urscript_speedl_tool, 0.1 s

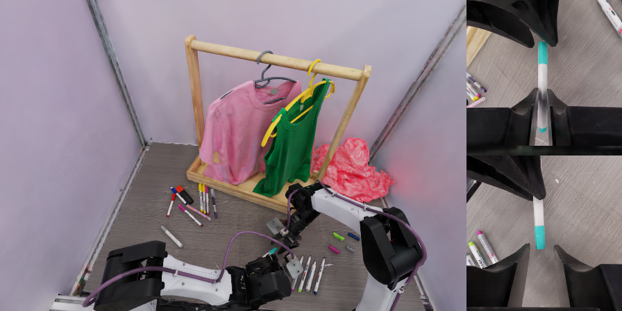R 157 789 316, -65 64 -41, -53 1 85, 32. L 104 785 268, 43 57 70, 48 51 -71, 12. Camera 864, 1 73 69, 100 -1 0

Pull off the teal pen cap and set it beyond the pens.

speedl(in_tool([0.029, -0.006, 0.033, 0.11, 0.00, -0.10]), a=5) # right
rq_move(164) # right
speedl(in_tool([0.000, 0.000, 0.000, 0.00, 0.00, 0.00]), a=5) # left
rq_move(255) # left
